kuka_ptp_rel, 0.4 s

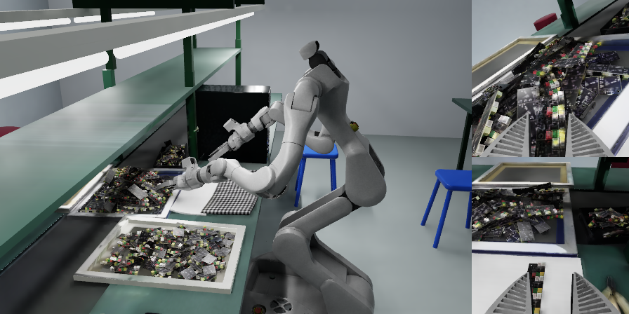R joints -71 -7 0 -152 -8 -79 21, 488 -185 109, 76 19 -63, 24 -97 0, 53. L joints 44 40 38 -114 -20 34 16, 626 90 44, 86 -26 -45, -45 -81 -38, 47. Base. Camera -162 1709 841, 25 -90 -34, -96 -27 0

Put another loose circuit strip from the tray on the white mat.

R: PTP_REL {A1 -1.32, A2 -1.11, A3 2.41, A4 -1.10, A5 -0.29, A6 0.92, A7 3.02}
R: GRIP(54.2)
L: PTP_REL {A1 -0.80, A2 -0.23, A3 0.48, A4 1.24, A5 0.33, A6 -0.93, A7 -1.04}
L: GRIP(38.6)
